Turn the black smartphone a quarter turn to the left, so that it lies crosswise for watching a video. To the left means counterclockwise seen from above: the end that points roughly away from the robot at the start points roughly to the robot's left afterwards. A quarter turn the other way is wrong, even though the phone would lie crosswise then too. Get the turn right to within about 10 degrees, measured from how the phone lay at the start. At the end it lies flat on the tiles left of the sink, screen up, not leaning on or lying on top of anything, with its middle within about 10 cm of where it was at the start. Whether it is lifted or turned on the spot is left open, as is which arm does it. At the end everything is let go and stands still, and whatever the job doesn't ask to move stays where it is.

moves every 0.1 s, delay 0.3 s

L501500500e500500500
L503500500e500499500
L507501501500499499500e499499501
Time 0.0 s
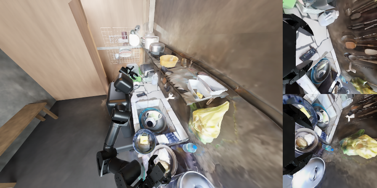C543 R540675270563557553565499424094e439679279 L486678538577559476470500405094e400683491

L511502501500499498500e499498501
L515503500501499498500e499498501
L517504500501498498500e499497502
L519505500500498498500e499497503
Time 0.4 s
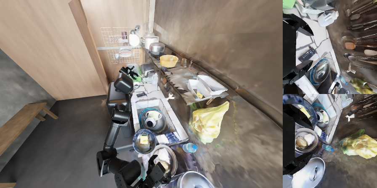C543 R540675270563557553565499424094e439679279 L488678538578558477471501404094e400682491

L521506500499498498500e499496504
L523507499499497498500e498495504
L524510498499496498500e498495503
L524512496499496499500e498495503
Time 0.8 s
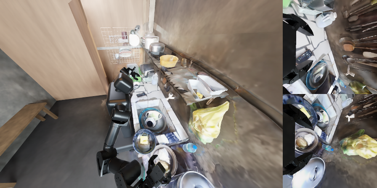C543 R540675270563557553565499424094e439679279 L495680539581555480474502403094e399681492

L524513496498495499500e498495504
L524515495497494499500e498495504
L522519493497494501500e498495504
L520521492497494502500e498494504
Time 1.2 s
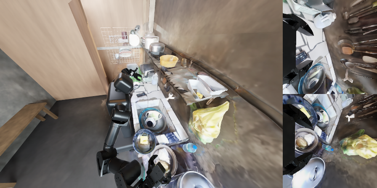C543 R540675270563557553565499424094e439679279 L506683539584552485481502402094e398679493

L518523491496493502500e498494504
L515527490496493503500e498494504
L512530489496493505500e498494504
L509532488496492506500e499494504
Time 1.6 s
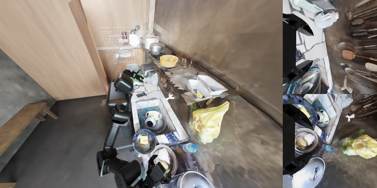C543 R540675270563557553565499424094e439679279 L516691537586551493494497400094e398677495

L505534486496492507500e498494504
L500536485496492509500e498494504
L496536484496492510500e499494504
L493536483497493510500e499495503
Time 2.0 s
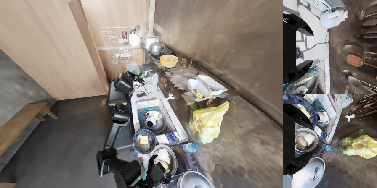C543 R540675270563557553565499424094e439679279 L520704533582557501507491401094e397674497

L489537483497493511500e498495503
L485536482497494511500e498494503
L482534482498494512500e498495503
L479532482499494512500e499495503
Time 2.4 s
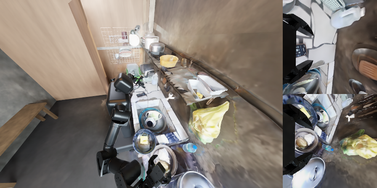C543 R540675270563557553565499424094e439679279 L518717527574567507519489403094e396672498

L479529482499496512500e499495503
L477527483499497512500e500496503
L477524485499497511500e500496502
L477521486500497511500e500497502
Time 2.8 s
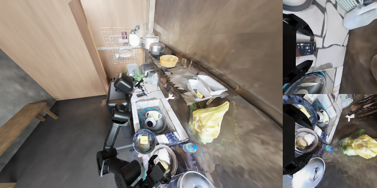C543 R540675270563557553565499424094e439679279 L510730521560579511530491405094e396670499

L478518487500498510500e500497502
L481514488500499508500e500497502
L483512491500499507500e500497502
L486509492500499506500e501498502
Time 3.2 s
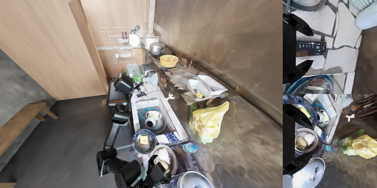C543 R540675270563557553565499424094e439679279 L501739515546587514536496407094e396669500

L490507494500499505500e501499501
L494504496e501500501
L498501499e500500500
hold
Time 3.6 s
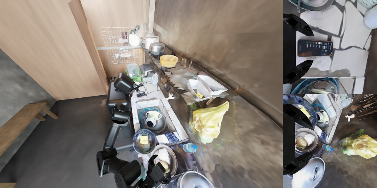C543 R540675270563557553565499424094e439679279 L494744511537592515539500408094e396668500

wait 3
L504503501500500502500
L508506503499500504500
L510507504498500504500
L509506504499500503500
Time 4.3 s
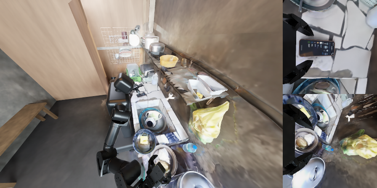C543 R540675270563557553565499424094e439679279 L494744511536592515539500408094e396668501

L508505503499500503500
L506504502
L505504503500500502500
L504506502
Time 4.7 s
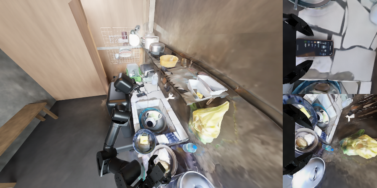C543 R540675270563557553565499424094e439679279 L497747512531594513538500408094e403667506

L505506503499500501500
L503506502
L503504502500500501500
L503504501
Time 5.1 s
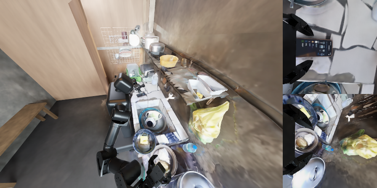C543 R540675270563557553565499424094e439679279 L499749513528595512538500408094e407666508

L503504501
L501504501
L501504501
L502504501
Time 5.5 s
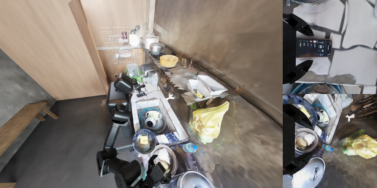C543 R540675270563557553565499424094e439679279 L500751513527596511538500408094e409666509

L502504501
L501502501
L501501501500500500472
L501501501500500500472
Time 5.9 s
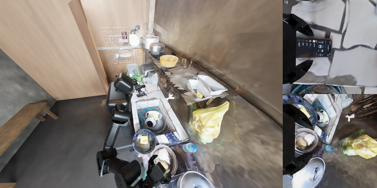C543 R540675270563557553565499424094e439679279 L500752513527596511538500408094e410666509

L501500501500500500475
L500501500500500500483
L500497500500500500482
L500492500500500500482
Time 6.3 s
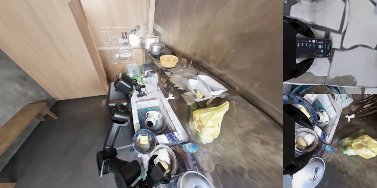C543 R540675270563557553565499424094e439679279 L500753514527596511538500408084e410666509

L501493501
L502496502
hold
hold
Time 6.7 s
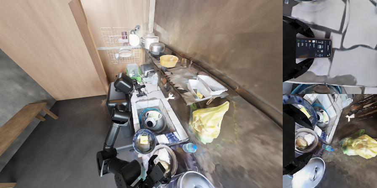C543 R540675270563557553565499424094e439679279 L500751514527596511538500408084e410666509

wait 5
L500500500500495500490
L500500500500490500490
L500501499499485500490
L499501499500482500490
L500501499500481499490
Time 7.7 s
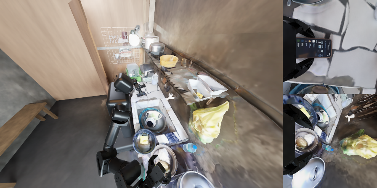C543 R540675270563557553565499424094e439679279 L500750514526596513543501410084e410667509

L500501497499481499490
L500501498499481500490
L501501498499482500490
L501500498499482499490
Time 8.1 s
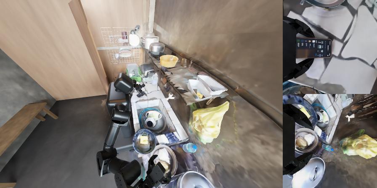C543 R540675270563557553565499424094e439679279 L500751515522596520565501424084e408673504

L501500498499481499490
L500501497499481499490e502508493
L501501497500481499490e503505497
L499501498500482500490
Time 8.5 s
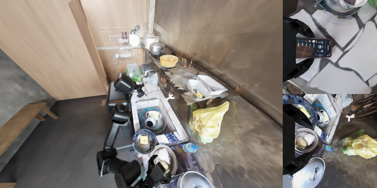C543 R540675270563557553565499424094e439679279 L499751515515596525584501445084e408680499

L500501497500482500490
L501500498500481500490
L502500497499481499490e510490516
L501500498500482499490
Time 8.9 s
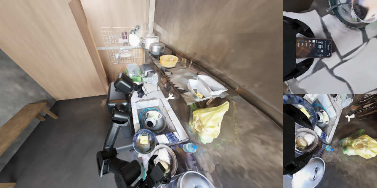C543 R540675270563557553565499424094e439679279 L498751515508596528596501471084e409683496

L499500498501483500490
L499502496500483501490e525474530
L500502498501482501490e529477526
L500502499501484500490
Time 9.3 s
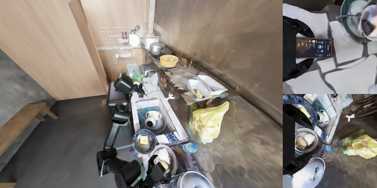C543 R540675270563557553565499424094e439679279 L499751515500596529600500501084e414681500

L500503498500485500490
L500503499500489500490
L501502500501493500490
L500504500500493500490
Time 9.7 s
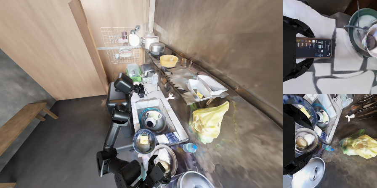C543 R540675270563557553565499424094e439679279 L498752514492596528596500527084e424674509

L501503500500496500490
L501501500e506495504
Le505495504
hold
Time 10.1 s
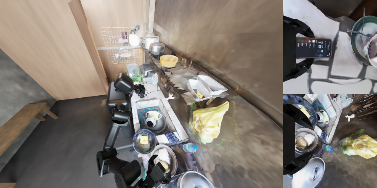C543 R540675270563557553565499424094e439679279 L498753514489596527592500538084e429672511

hold
hold
L500501500500500500514
L500500500500500500510
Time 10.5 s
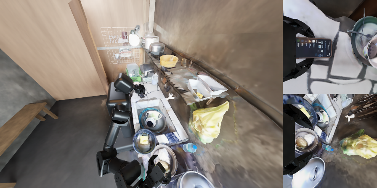C543 R540675270563557553565499424094e439679279 L498753514488596527592500538084e430671511

L500500500500500500508
L500500500500500500505e507489506
L500490498e509484510
L502479497
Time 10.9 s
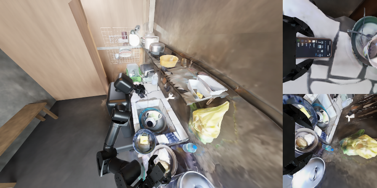C543 R540675270563557553565499424094e439679279 L498753514489596527592500538090e430671512

L505469489
L507461483
L506474490
L502490499
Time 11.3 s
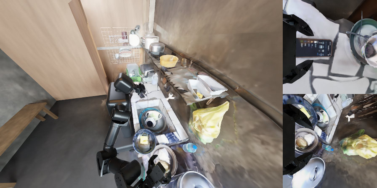C543 R540675270563557553565499424094e439679279 L499746512488596527592501539093e434665515

L497500501
L497501501
L496501501
L496501502
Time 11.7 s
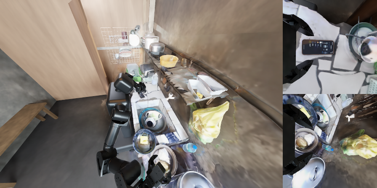C543 R540675270563557553565499424094e439679279 L501739509490596527593499538093e439659517

L499500502
hold
hold
hold
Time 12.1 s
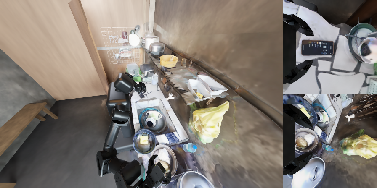C543 R540675270563557553565499424094e439679279 L500739509489596527592500538093e439658518

hold
hold
hold
hold
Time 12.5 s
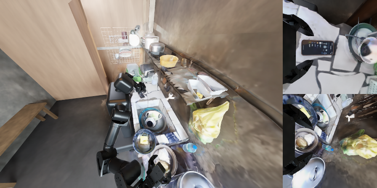C543 R540675270563557553565499424094e439679279 L500739509489596527592500538093e439658518

hold
hold
hold
hold
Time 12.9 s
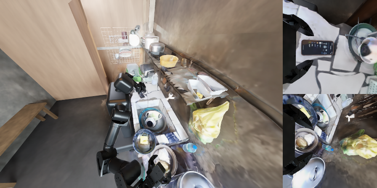C543 R540675270563557553565499424094e439679279 L500739509489596527592500538093e439658518

hold
hold
hold
hold
